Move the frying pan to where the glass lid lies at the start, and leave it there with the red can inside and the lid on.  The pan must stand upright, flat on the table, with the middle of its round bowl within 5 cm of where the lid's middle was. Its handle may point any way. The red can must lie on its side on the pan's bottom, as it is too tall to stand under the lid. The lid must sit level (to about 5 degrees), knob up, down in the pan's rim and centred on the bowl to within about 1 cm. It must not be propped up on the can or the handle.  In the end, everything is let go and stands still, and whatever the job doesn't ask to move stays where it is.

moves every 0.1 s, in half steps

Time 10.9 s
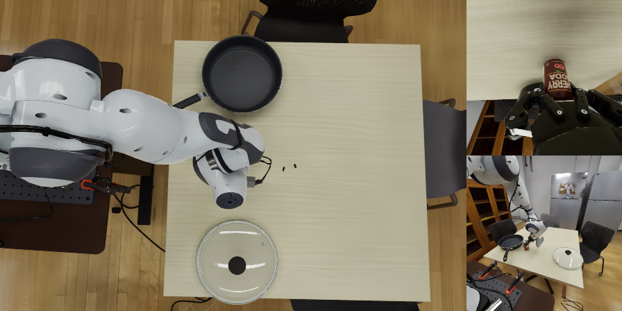C584 R503764299503577564400500505059e436617279

hold
hold
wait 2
R498470499
R499442497
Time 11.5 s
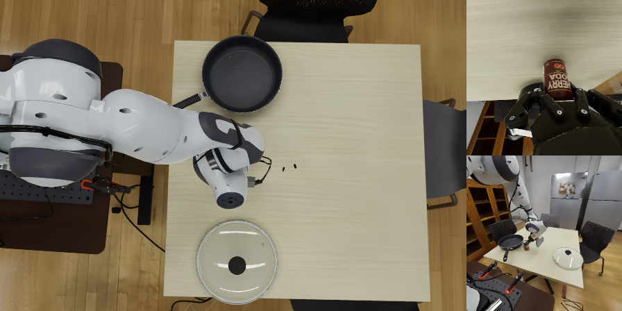C584 R503764299503577564400499505059e436616279

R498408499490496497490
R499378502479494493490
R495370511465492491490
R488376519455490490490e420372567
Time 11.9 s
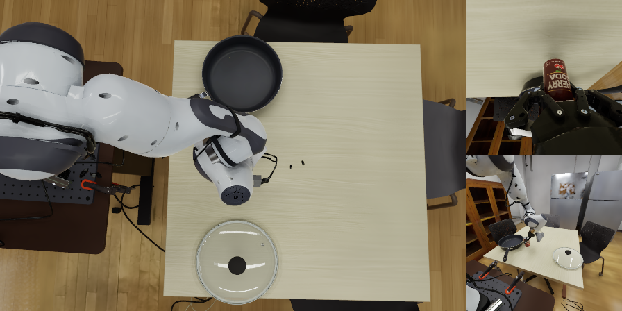C584 R506752298502583556400502501059e431607282

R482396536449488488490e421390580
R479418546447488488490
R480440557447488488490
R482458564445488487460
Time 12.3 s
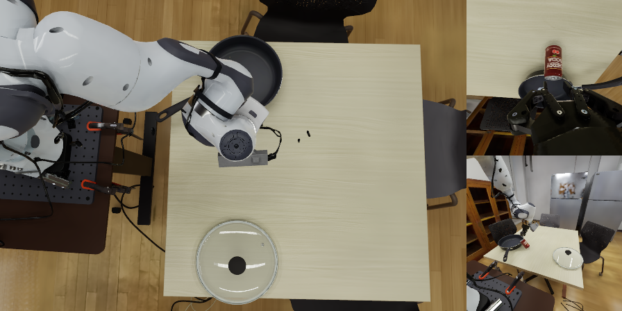C584 R507741306504594534400507493040e423596294

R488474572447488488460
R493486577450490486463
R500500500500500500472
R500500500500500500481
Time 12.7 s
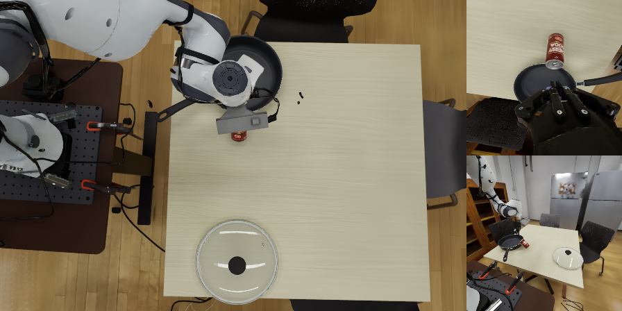C584 R505739319506598516401508486005e417595307

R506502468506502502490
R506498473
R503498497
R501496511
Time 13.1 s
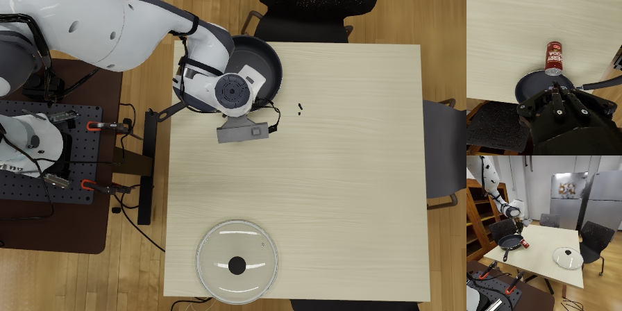C584 R506740313505598517401508488000e419595305

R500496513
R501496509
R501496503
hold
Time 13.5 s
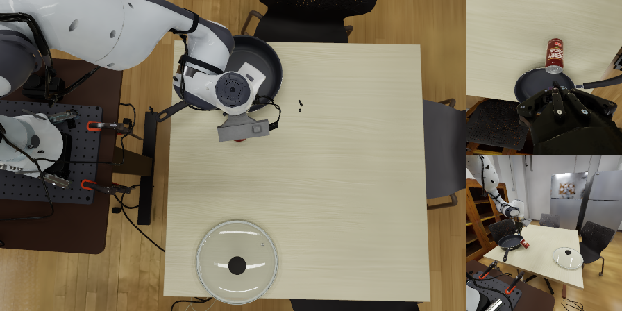C584 R506739315505598518401508486000e419595305

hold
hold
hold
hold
